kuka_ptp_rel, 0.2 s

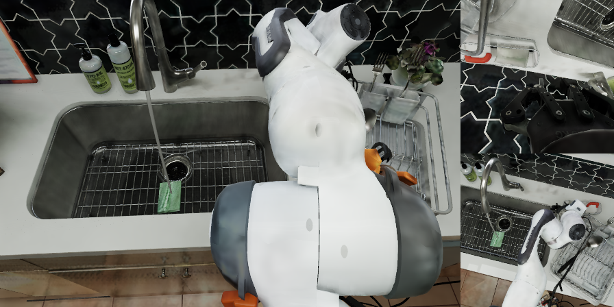R joints -34 22 -24 -97 46 144 -57, 607 483 401, 26 54 -80, -89 46 2, 43. Camera 2 143 993, 40 36 -84, 67 -75 0

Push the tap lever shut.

PTP_REL {A1 0.75, A2 2.46, A3 0.57, A4 3.17, A5 -1.06, A6 -0.80, A7 1.75}
GRIP(42.0)
